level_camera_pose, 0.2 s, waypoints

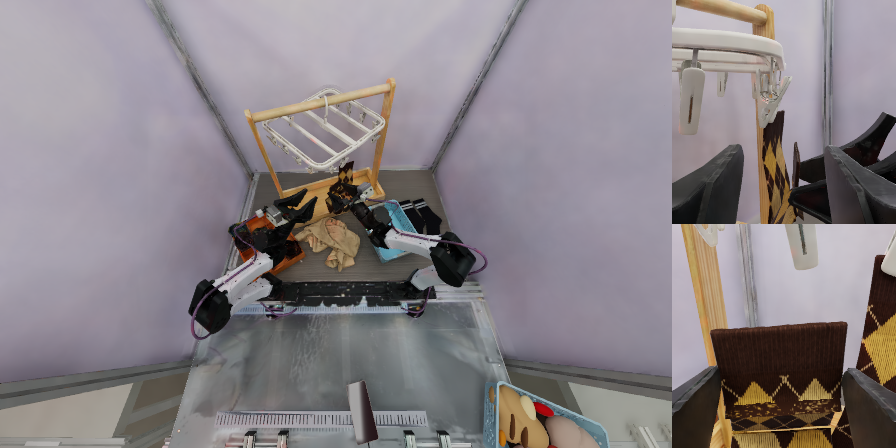R -14 599 502, -62 -39 68, 73 4 69, 66. L -110 541 429, 53 -64 55, 72 0 -69, 43. Camera 950, -3 86 50, 100 3 0
R497650376438461568573504569066 L472635357553436555572500431043

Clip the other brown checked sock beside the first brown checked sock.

R494650376438461568573504569060 L473635357553435555572500431044
